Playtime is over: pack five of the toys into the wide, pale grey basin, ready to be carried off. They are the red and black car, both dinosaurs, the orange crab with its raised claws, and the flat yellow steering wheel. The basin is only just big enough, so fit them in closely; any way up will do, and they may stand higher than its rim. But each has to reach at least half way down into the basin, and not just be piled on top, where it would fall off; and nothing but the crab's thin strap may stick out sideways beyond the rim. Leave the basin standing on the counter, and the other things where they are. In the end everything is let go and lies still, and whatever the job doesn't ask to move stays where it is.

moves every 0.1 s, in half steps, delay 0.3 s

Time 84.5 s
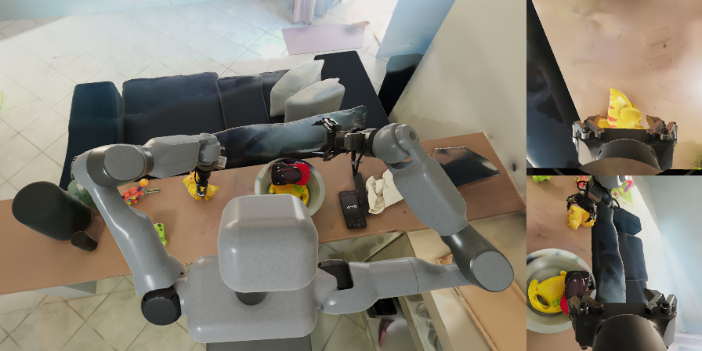C562 R539708393448569550495439579089e630687286 L441780381487599500485498401089e411646331

L494524499
L496520502e509506509
L496520502e511504509
L498512502500500500460
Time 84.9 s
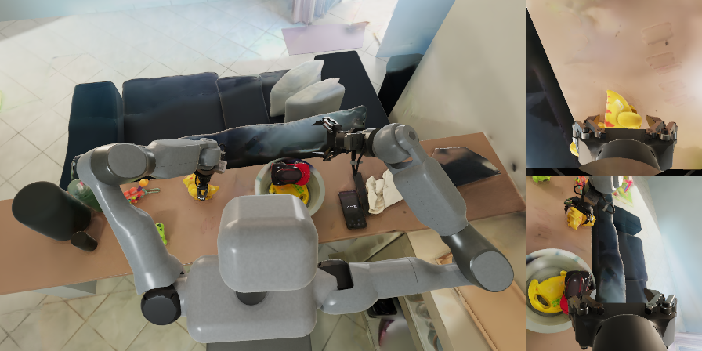C562 R539708393448569550495439579089e630687286 L440786381487599500485498401089e411649334

L498504500500500500460
L500500502500500500460
L500500502500500500460
L500500502500500500460
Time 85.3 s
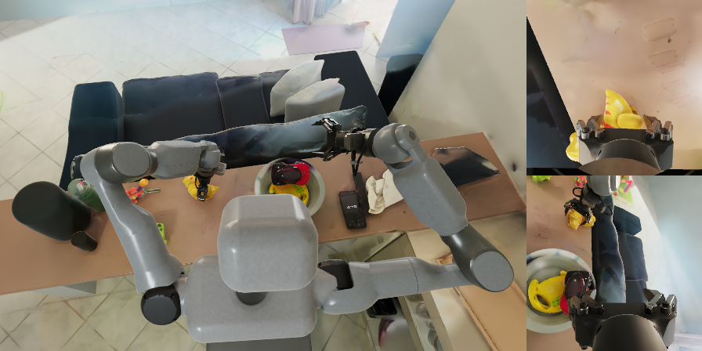C562 R539708393448569550495439579089e630687286 L439789381487599500485498401073e412650335

L500500502500500500460
L502488502
L502476500
L500448502
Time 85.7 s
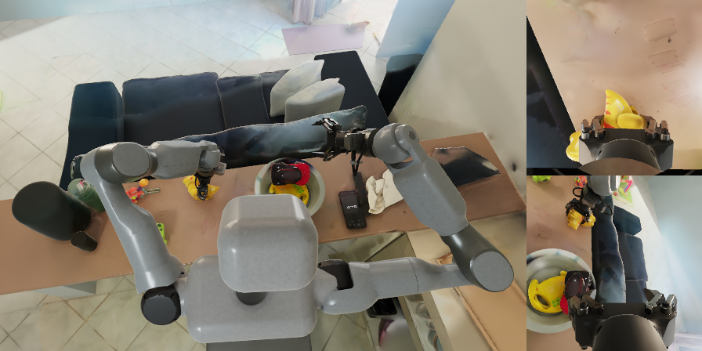C562 R539708393448569550495439579089e630687286 L439789381487599500485498401068e412649335

L502426500
L504416502
L504418502
L502420500
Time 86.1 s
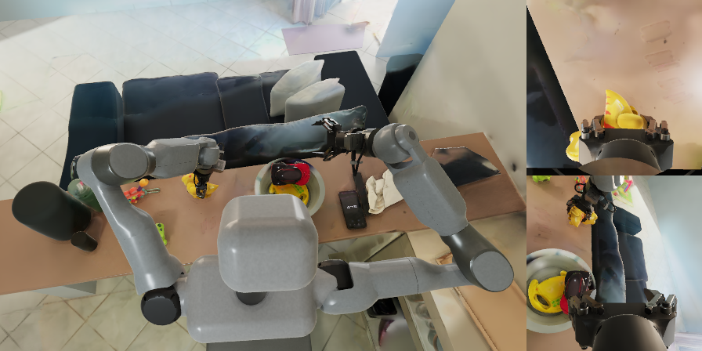C562 R539708393448569550495439579089e630687286 L439782380487599499485497401068e412646332

L502420502
L504418504
L503416506
L503448506
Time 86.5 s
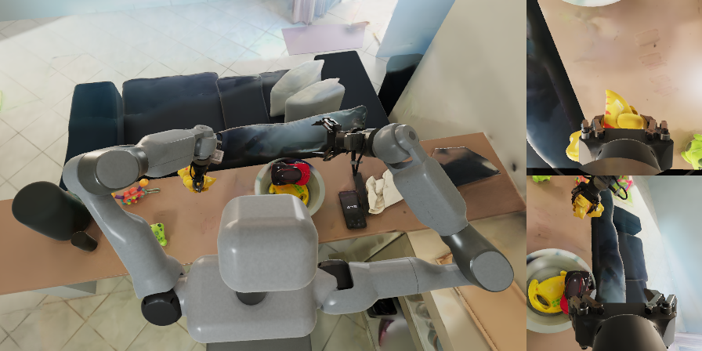C562 R539708393448569550495439579089e630687286 L439766380486599499485497401068e412638323

L503480506
hold
hold
L520506498499500494490e496504504
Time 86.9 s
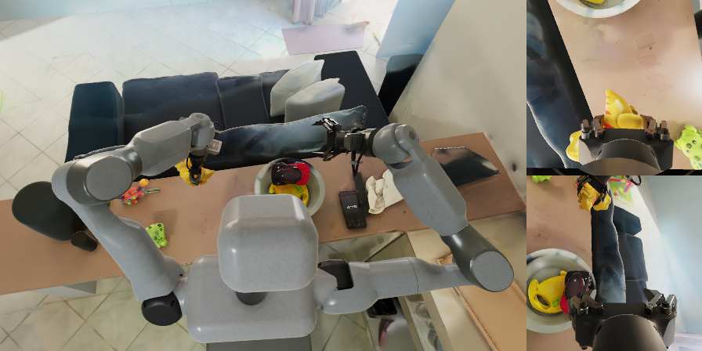C562 R539708393448569550495439579089e630687286 L439754381487599500485498401068e412633317

L571520494500500480490e490514515
L638532487500500464490e483528530
L693532469497500451490e477542542
L724520454494496443490e472554551
L734496441491490439490e470562553
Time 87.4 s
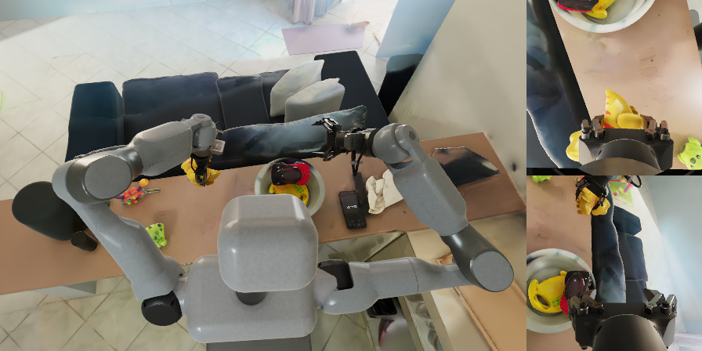C562 R539708393448569550495439579089e630687286 L450756380497600500485499401068e410636319

L723468434486486440490e468566549
L695446433484482444490e469568545
L660434439483482452490e472564537
L619436447482484462490e476558532
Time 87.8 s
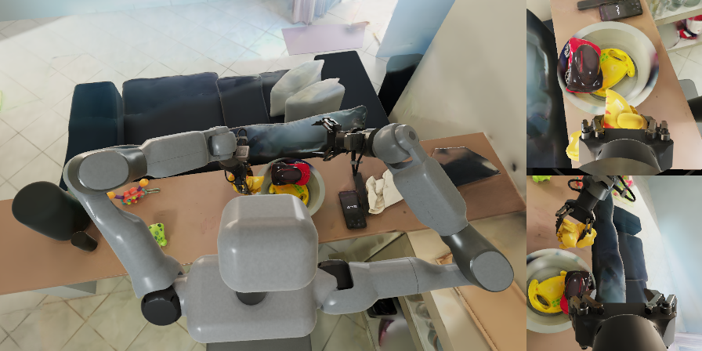C562 R539708393448569550495439579089e630687286 L495757372538593497492500400068e405646328

L583446461485488472490e481546522
L545466477490492485490e489530513
L517486488497498494490e495512506
L504498496
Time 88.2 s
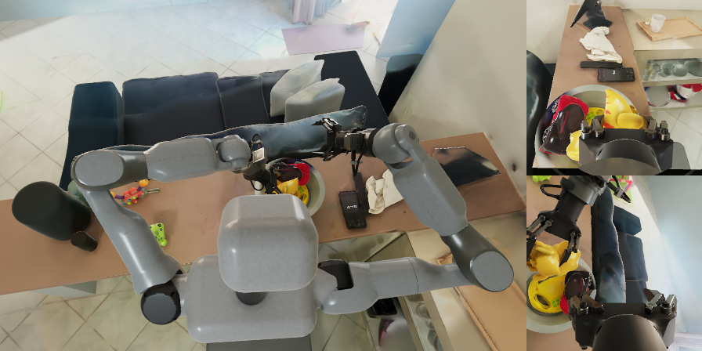C562 R539708393448569550495439579089e630687286 L525745361565576494504489401068e400657335

hold
hold
hold
L498544504500500502490e506516515
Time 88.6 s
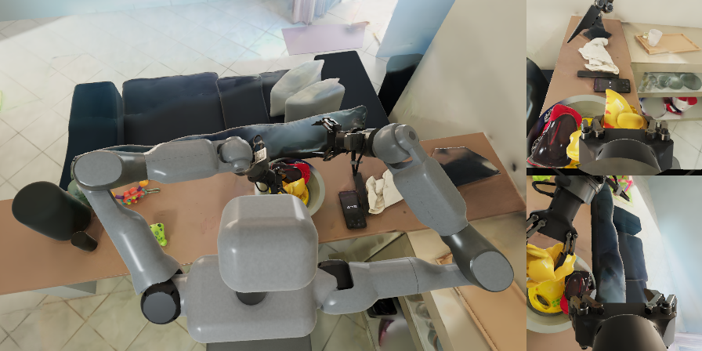C562 R539708393448569550495439579089e630687286 L529742359569572493505486401068e399661337

L496620502500502504490e520548538
L493646491497504506490e523558545
L494586483495504506490e515534526
L499520492
hold
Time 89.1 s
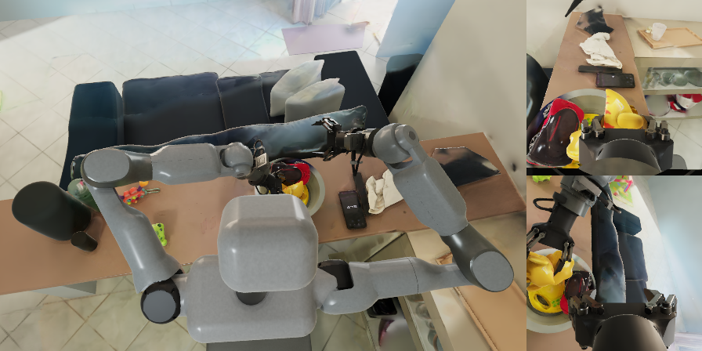C562 R539708393448569550495439579089e630687286 L528755360568573494505487401068e400665340

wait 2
L502502500
L502506502
L502508502
L500510502e510486499
L500512502e512484497
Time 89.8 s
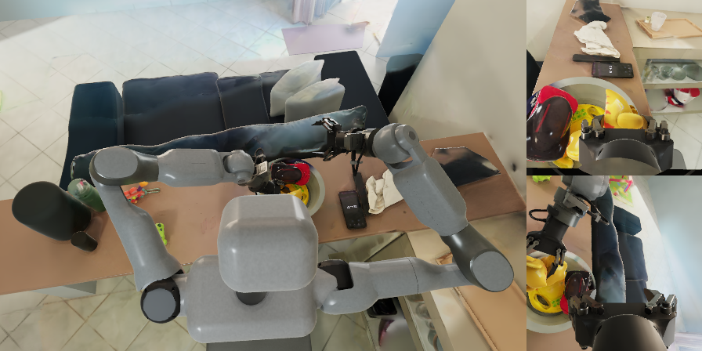C562 R539708393448569550495439579089e630687286 L528763358567574492504486401068e402668343

L498512502
L500510502
L500510502
L500512504
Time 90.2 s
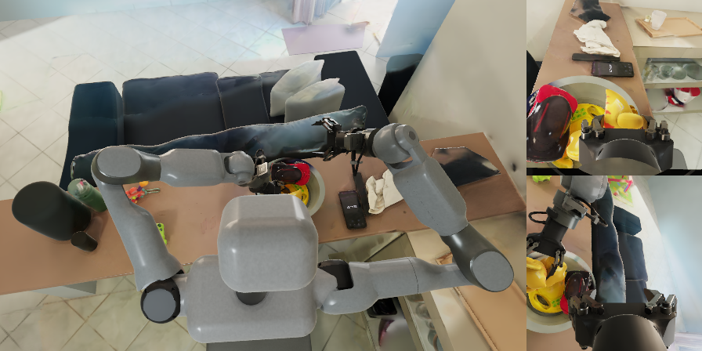C562 R539708393448569550495439579089e630687286 L528764358567574492503486401068e404667343

L500508504
L500508504
L500510504
L500512502
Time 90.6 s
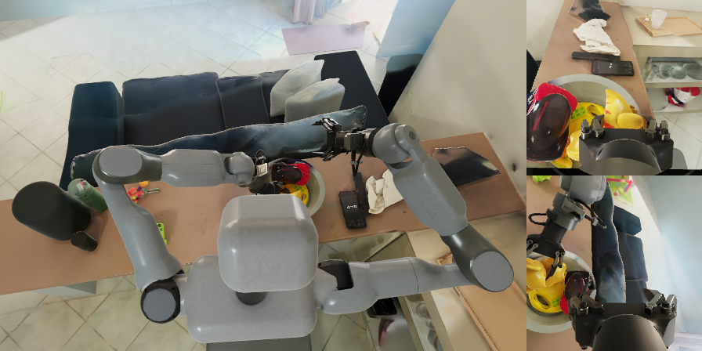C562 R539708393448569550495439579089e630687286 L528766359567574492503486401068e404668344

L500512502
L500512504
L500512504
L500512504
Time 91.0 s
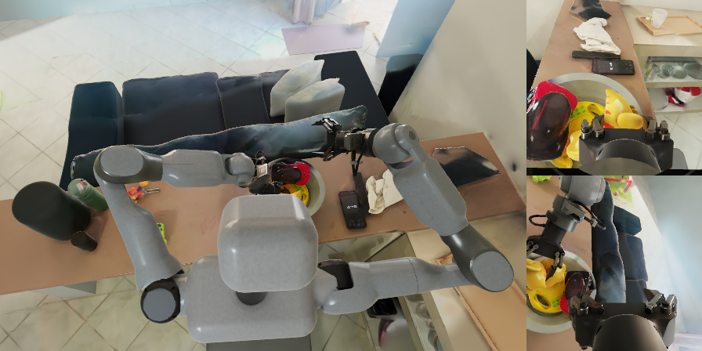C562 R539708393448569550495439579089e630687286 L528767359567574492503486401068e404669344

L498512502
L498514502
L500500500
L500500500500500500490
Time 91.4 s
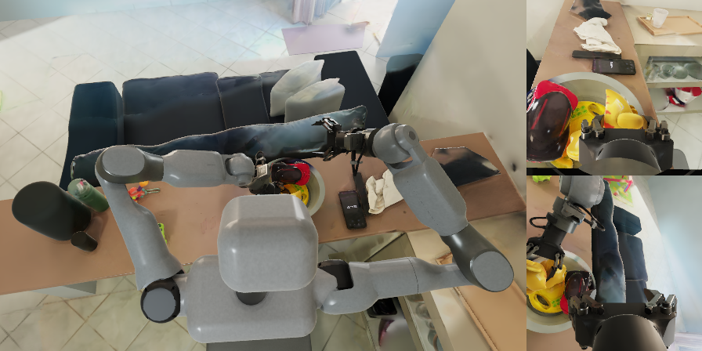C562 R539708393448569550495439579089e630687286 L528768359567573492503486401068e405669345

hold
hold
hold
hold
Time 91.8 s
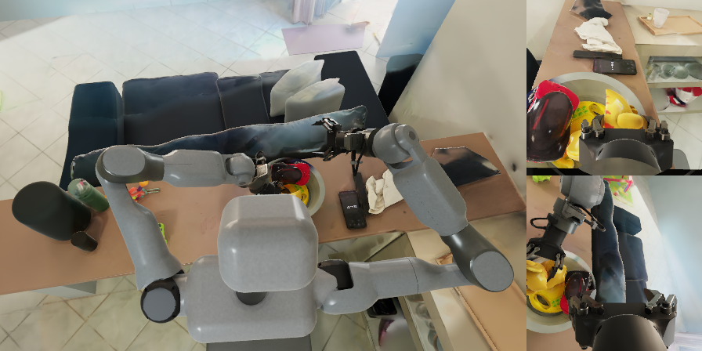C562 R539708393448569550495439579089e630687286 L529768360567573492504486401068e405670345

L500502498500500500514
L500502500500500500514
L500500500500500500512
hold
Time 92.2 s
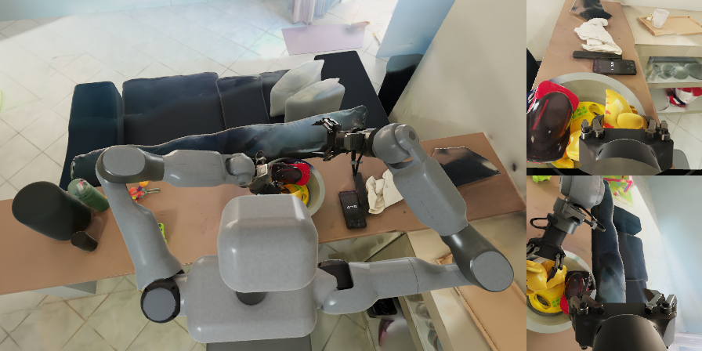C562 R539708393448569550495439579089e630687286 L529768360568573492503486401068e405670345

hold
hold
hold
L492490499
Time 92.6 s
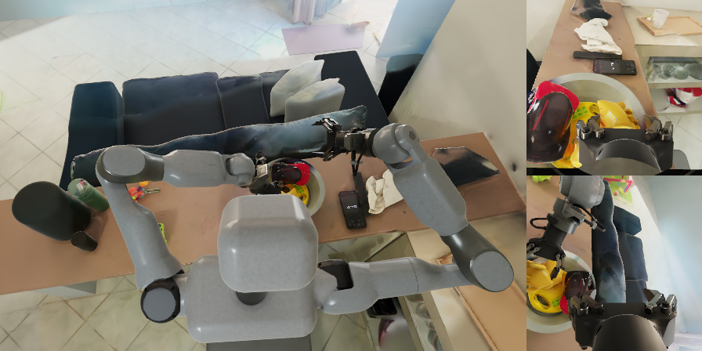C562 R539708393448569550495439579089e630687286 L529768360568573492503486401080e405670345

L486480500
L477466504
L471456505
L473436505500500500510
L479420504500500500510
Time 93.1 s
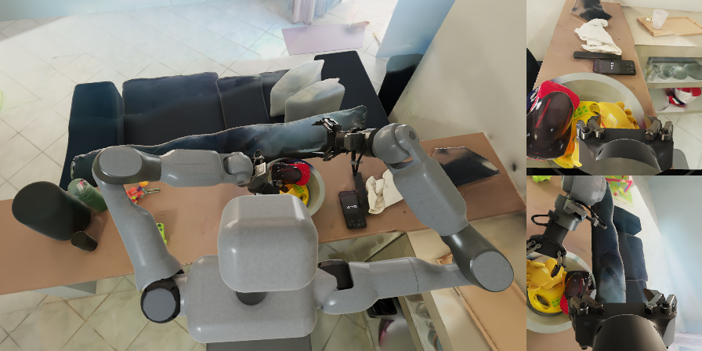C562 R539708393448569550495439579089e630687286 L527766360568573492503486401080e403668343

L485410504502500498507e489438453
L485412506e496434449
L483416506
L483416508
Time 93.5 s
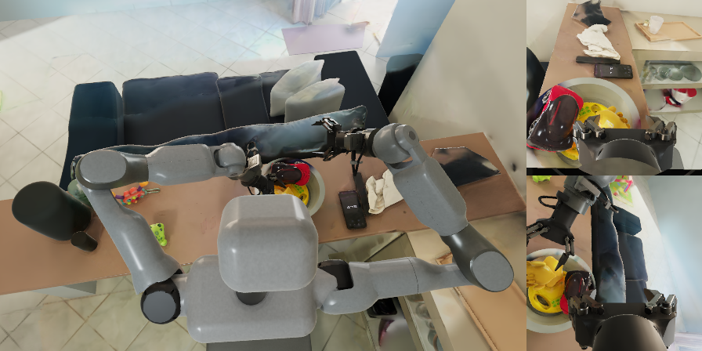C562 R539708393448569550495439579089e630687286 L522753360568573491503485401088e397662336

L491444511
L499478510e506480485
Le509486493
hold
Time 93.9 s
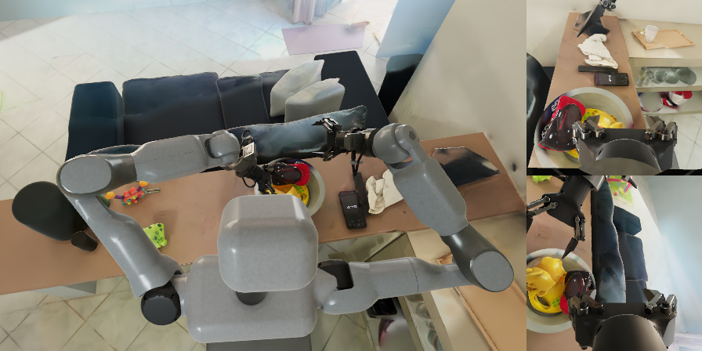C562 R539708393448569550495439579089e630687286 L518737360568573491503485401089e396652328

hold
hold
hold
hold
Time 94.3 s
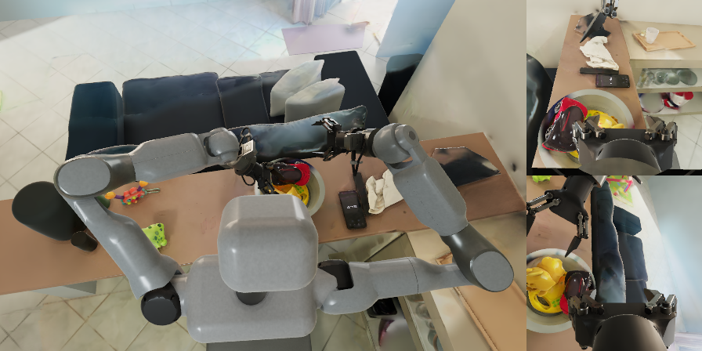C562 R539708393448569550495439579089e630686286 L518736361568573492503486401089e396650327

hold
R519472506e496486496
R557414512e489452487
R571390514e486440480
R547426513e491462487
R516478504
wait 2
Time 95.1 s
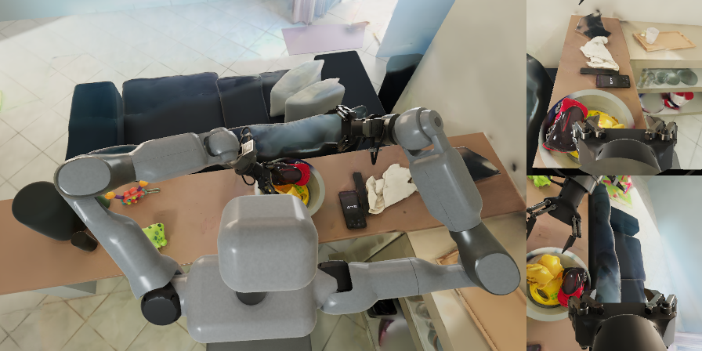C562 R547694394448569550495439579089e629680284 L518736361568573492503486401089e396650327

hold
L494504501500500502500e500496496
L477514506501498508500e501488490
L451530511502494514500e500478478
L422542514504492521500e500468466
L396552515503488526500e501460456
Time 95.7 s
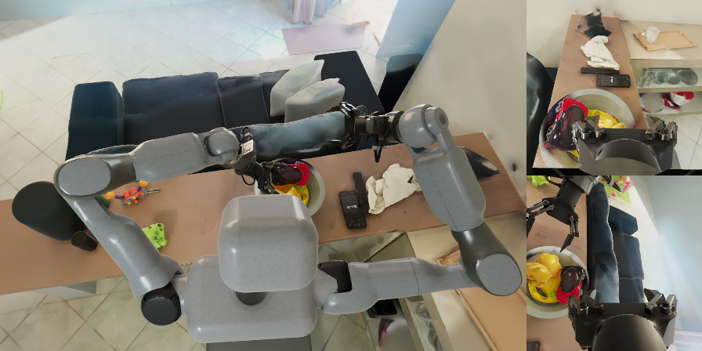C562 R549693395448569550495439579089e628679284 L517737361567574492504486401089e397649326

L371552516503484530500e502454444
L348550513502482532500e503452434
L328544509500478534500e504450426
L315534500500474534500e505452418
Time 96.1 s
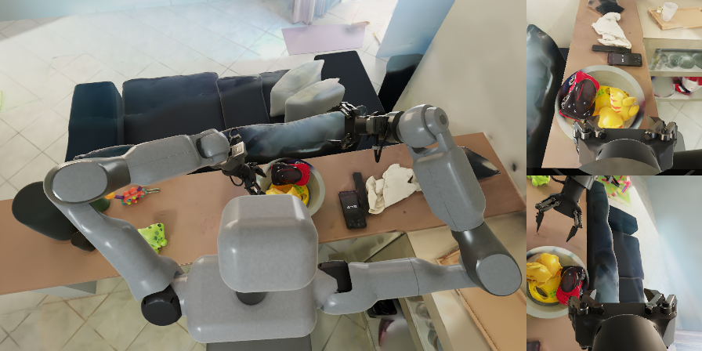C562 R549693395448569550495439579089e628679284 L501745365556583499513490401089e397643318

L306524489498470532500e506454410
L306512475497466530500e507458404
L309504461497464526500e507464400
L321498444498464522500e505472396
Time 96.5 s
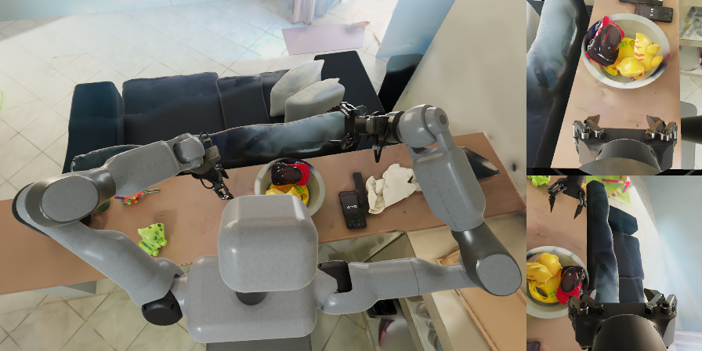C562 R549693395448569550495439579089e628679284 L465752368534594508531496405089e398633303

L335496430496464516500e505480396
L356494420495464511500e507486400
L378496416495464508500e506492406
L402500417496468504500e508498412
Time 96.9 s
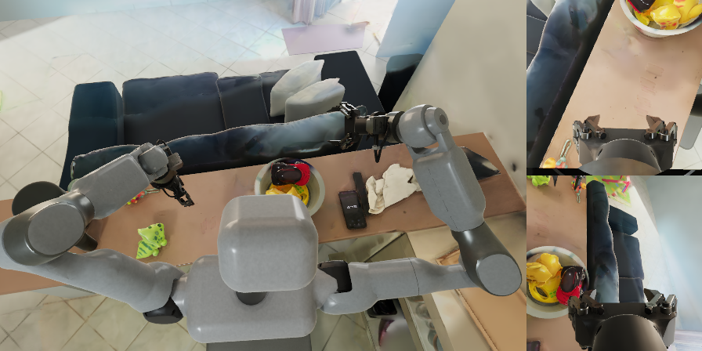C562 R549693395448569550495439579089e628679284 L428752360515598513554503416089e399626283

L422502419496472500500e507502420
L444504427498476498500e506506430
L460506439498480498500e504506444
L477508453498486498500e502506460
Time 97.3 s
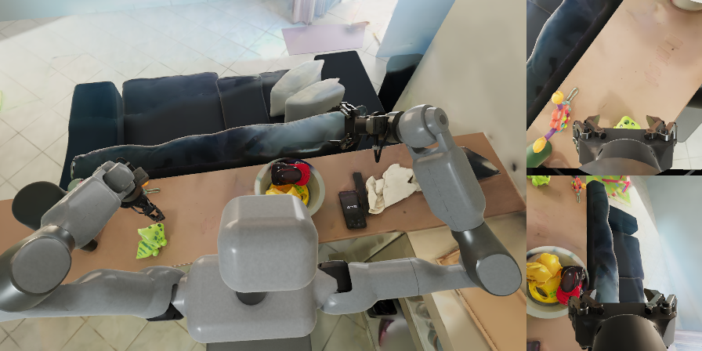C562 R549693395448569550495439579089e628679284 L404751345508599513572504431089e400625266

L487506470498492498500e502504478
L498504486e501502490
L501502494
L503502494
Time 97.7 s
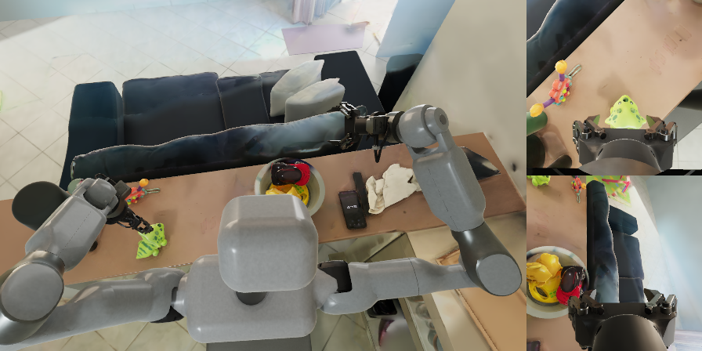C562 R549693395448569550495439579089e628679284 L396752335507599514581502441089e401626255

L503502494
L503502494
L502502496
hold
hold
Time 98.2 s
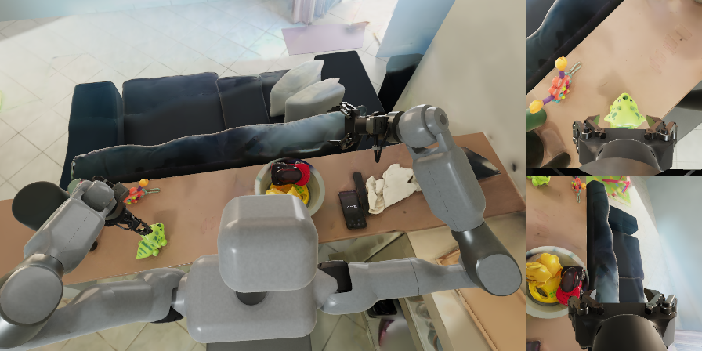C562 R549693395448569550495439579089e628679284 L396752334508599514581502442089e401626254

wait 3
L502512500
L504524500
L508530501e523482543
L508526501e535476548
L500524496
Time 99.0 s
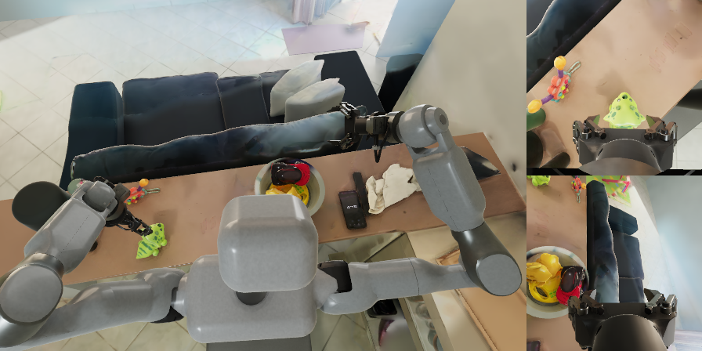C562 R549693395448569550495439579089e628679284 L396754334507599513581502441089e401626255

L500516498
L502514500
L502516502e513492528
L504518502e515490532
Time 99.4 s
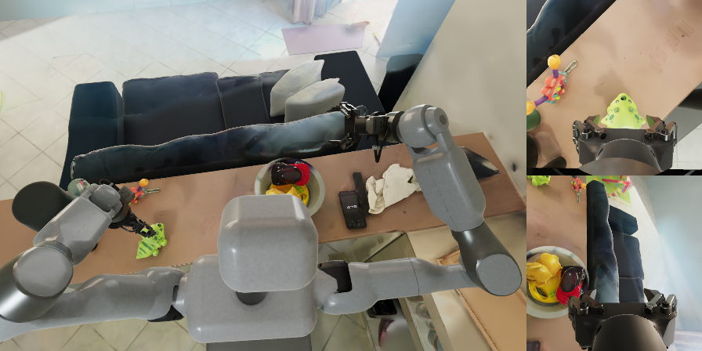C562 R549693395448569550495439579089e628679284 L397758334507599513581502441089e404623262

L500516498
L502514500
L504512500
L504512502
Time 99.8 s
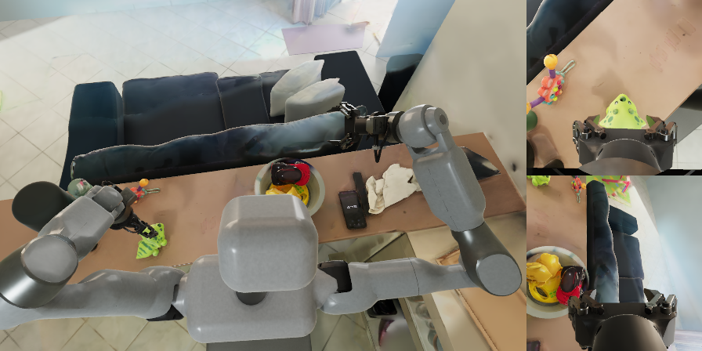C562 R549693395448569550495439579089e628679284 L397761334507599513581502441089e405623266

L502510502
L504510502
L504510502e504498515
L504510502e504498515
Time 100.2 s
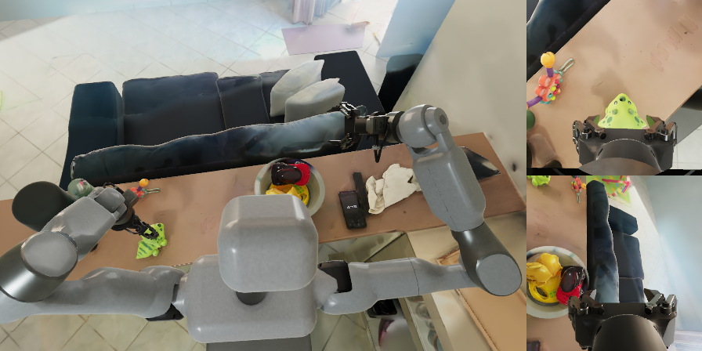C562 R549693395448569550495439579089e628679284 L398764334507599513581502441089e404623268

L500506502
L500506502
L500508502
L502510502
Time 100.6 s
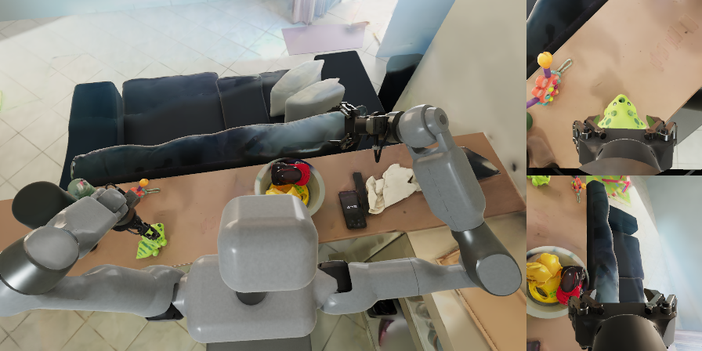C562 R549693395448569550495439579089e628679284 L398765334508599513581501441089e404623271

L502510502
L502510502
L502508504
L502504504
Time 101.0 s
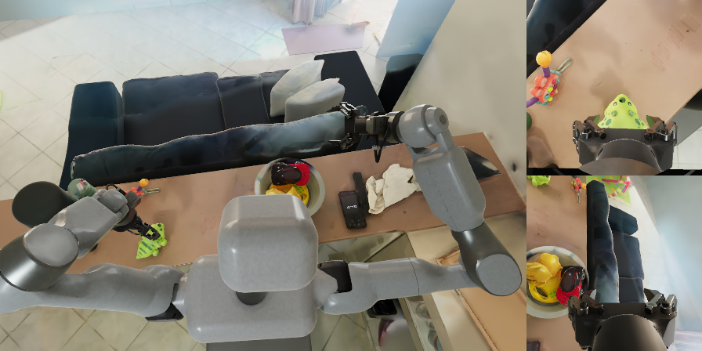C562 R549693395448569550495439579089e628679284 L398767334507599513581502441089e403623272

L502500504
L502500504
hold
hold
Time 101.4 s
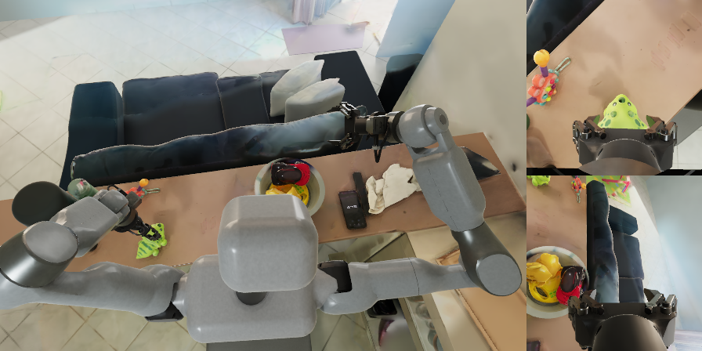C562 R549693395448569550495439579089e628679284 L398768334507599513581501441089e402624273

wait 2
L500510504
L501522506
L501528506502502500500
L499520506
L502520502
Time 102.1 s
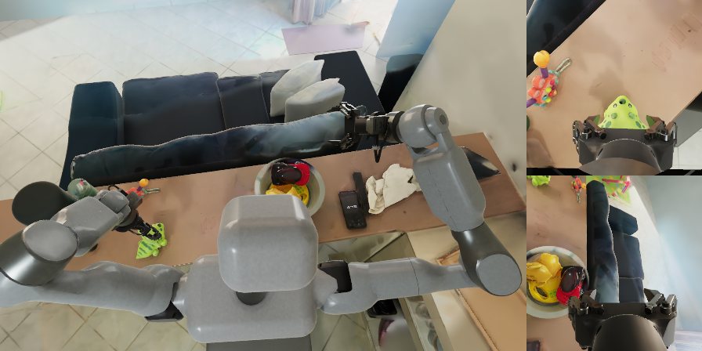C562 R549693395448569550495439579089e628679284 L398770335508599513581502441089e401624274

L502526502
L502520500
L502516500
L502516504
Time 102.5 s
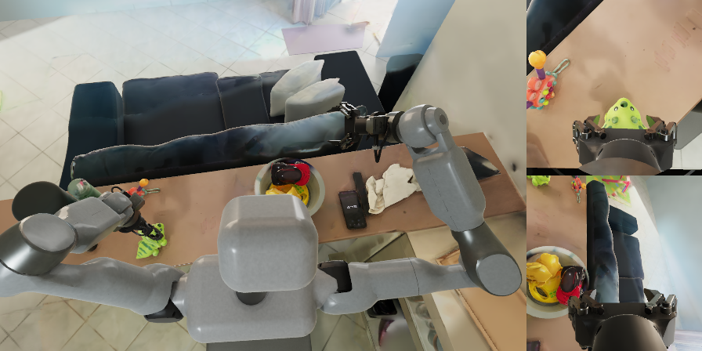C562 R549693395448569550495439579089e628679284 L398774336507599514581503441089e398626278

L502520502
L500518504
L500510502500500500460
L500502502500500500460
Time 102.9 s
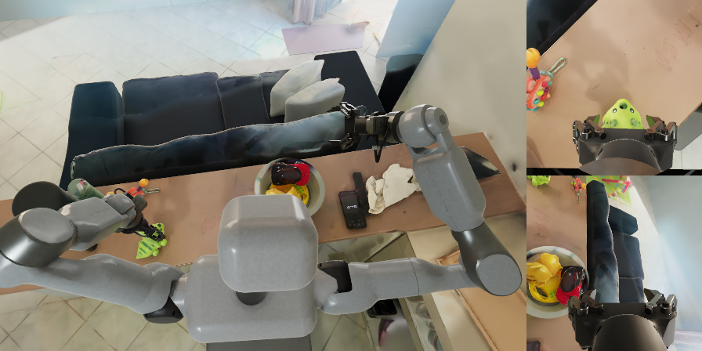C562 R549693395448569550495439579089e628679284 L399778336508599514580502441089e395628281

L498500502500500500460
L498500502500500500460
L498500502500500500460
L498500502500500500460
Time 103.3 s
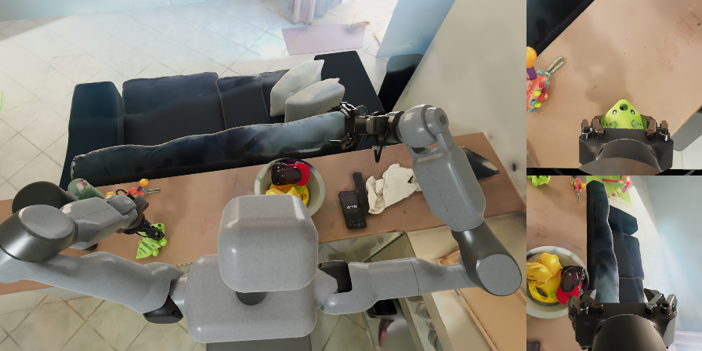C562 R549693395448569550495439579089e628679284 L399780337508599514580502441068e394629283

L498488500
L500476500
L496446502
L498426500
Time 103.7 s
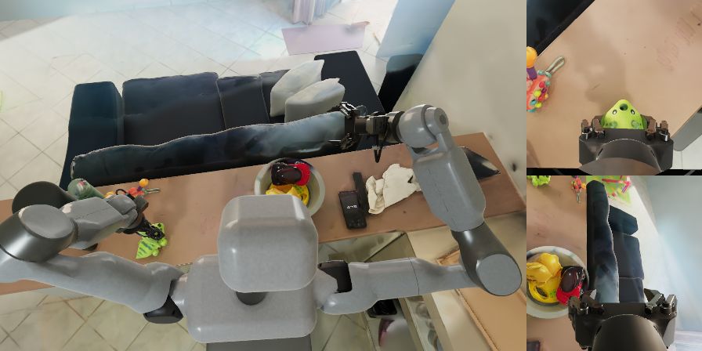C562 R549693395448569550495439579089e628679284 L399780337508599514580502441068e395629282

L496418504
L494418503
L494418503
L493418505
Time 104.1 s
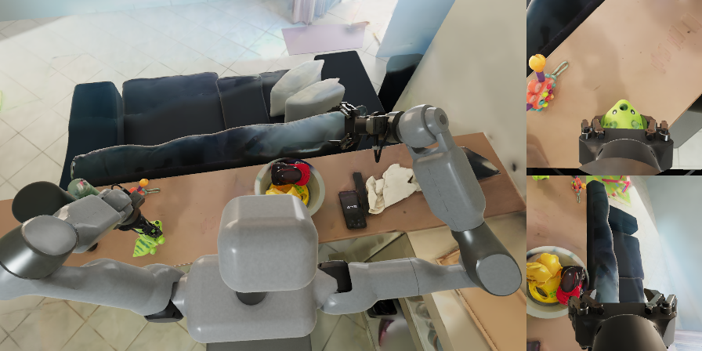C562 R549693395448569550495439579089e628679284 L400769336509599513580501440068e401624275

L493418505
L493418505
L493450505
L493482505
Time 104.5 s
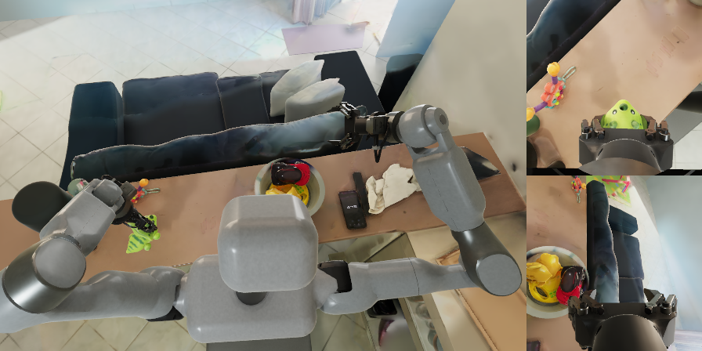C562 R549693395448569550495439579089e628679284 L400753336509599513580500440068e411621264

hold
hold
hold
hold
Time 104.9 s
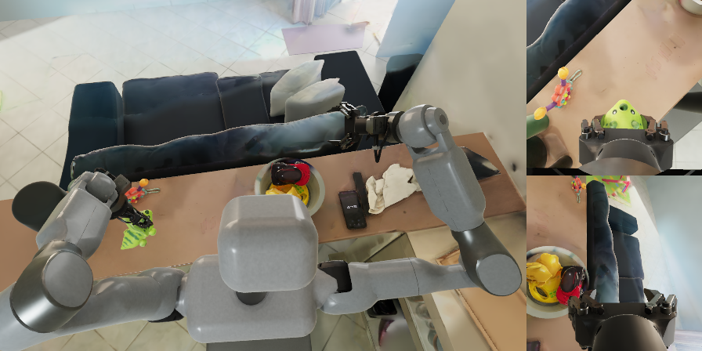C562 R549693395448569550495439579089e628679284 L399745337508599514580502440068e415620259

L501496506e502498502
L506494523500504502490e502498516
L515490548502512504490e502496536
L529488570504518504490e502494555
L546488592504524502490e500496570
L566490610504530500490e499498586
L595494623506534497490e499504599
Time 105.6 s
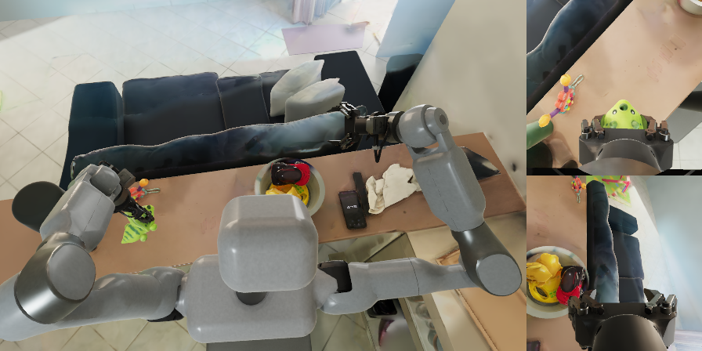C562 R549693395448569550495439579089e628679284 L401744343507599514577504436068e415619264

L627498629507538493490e500510607
L659502626505540489490e501518615
L690504617506542481490e501528621
L716504602505542472490e501538621
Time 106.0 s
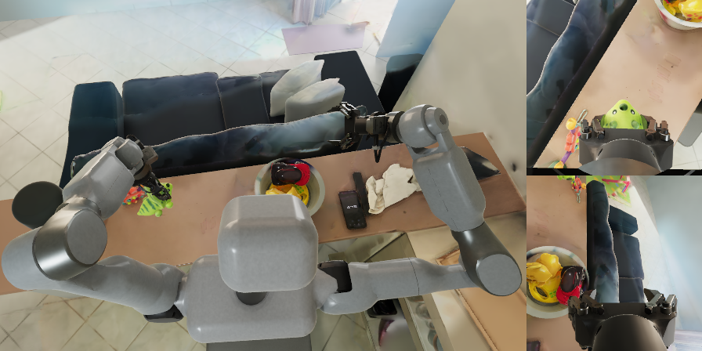C562 R549693395448569550495439579089e628679284 L417742364511598515562505422068e416620281

L732500582503540468490e501546619
L743490563502536462490e503556615
L745476543501534456490e502562607
L733462526499528454490e503566599
